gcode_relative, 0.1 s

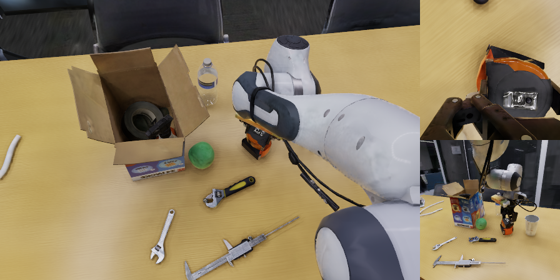R 676 54 66, -14 10 -98, 56 83 1, 70. Camera 259 229 866, 46 -3 -89, -7 -100 0

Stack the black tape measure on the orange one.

G91 G1 X0.6 Y-0.8 Z0.0 A-0.2 B0.4 C-0.5 S88.2
